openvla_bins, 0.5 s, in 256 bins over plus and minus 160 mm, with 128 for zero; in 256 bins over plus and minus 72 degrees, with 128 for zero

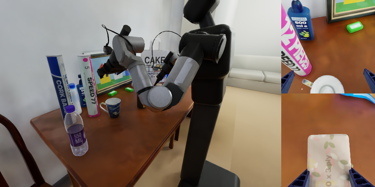R 136 -85 1177, -53 63 56, 44 -36 82, 55. L -183 -106 753, -49 29 82, 78 -29 56, 103. Camera 476, 0 -92 -40

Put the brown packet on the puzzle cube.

128 131 129 128 128 128 37 128 128 128 128 128 128 255
